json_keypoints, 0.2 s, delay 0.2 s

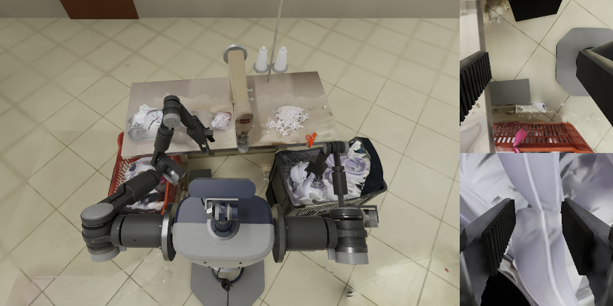R 421 -475 -150, -1 -5 -100, -71 -70 4, 35. L 412 68 203, 1 -36 -93, -100 -3 1, 65. Camera -177 -26 1200, 49 1 -87, 1 -100 -1
{"right": {"points": [422.7, -468.8, -30.0, 440.5, -455.2, -151.0, 401.3, -494.0, -148.6]}, "left": {"points": [411.7, 111.4, 314.9, 370.0, 66.7, 203.2, 454.8, 69.3, 202.8]}}

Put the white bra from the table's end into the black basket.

{"right": {"points": [420.4, -468.3, -34.1, 437.2, -456.0, -155.0, 400.8, -492.1, -152.9]}, "left": {"points": [411.6, 111.2, 315.0, 369.4, 66.5, 203.3, 455.2, 69.0, 202.9]}}
